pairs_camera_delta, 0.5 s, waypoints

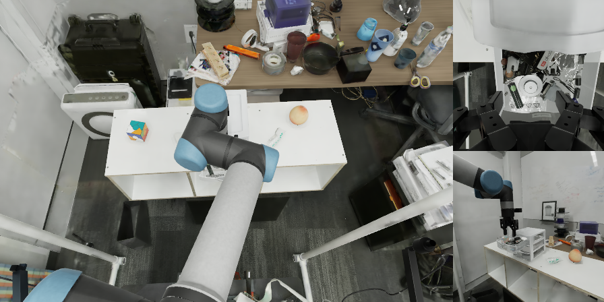R -33 9 913, 1 45 89, 100 -6 2, 70. Camera 1303, 0 -45 -89

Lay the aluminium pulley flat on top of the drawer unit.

position x=+2 y=+19 z=+35 rotation rx=-0.3 ry=-0.2 rz=+0.0 grip=-38
